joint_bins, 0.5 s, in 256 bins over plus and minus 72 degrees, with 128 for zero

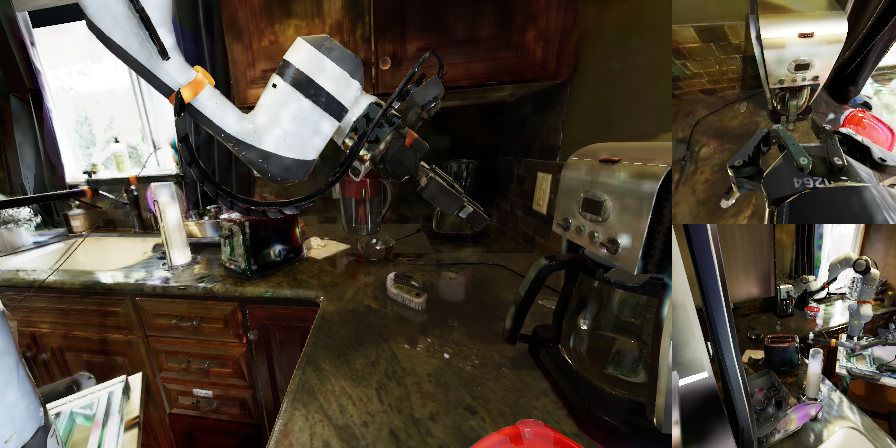R joints 24 -8 -34 -130 -75 146 -83, 600 -185 625, 49 -60 -63, -78 -62 -1, 48. Camera 229 -405 733, 50 82 -27, 84 -53 -6

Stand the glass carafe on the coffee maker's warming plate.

128 128 128 128 128 128 128 139
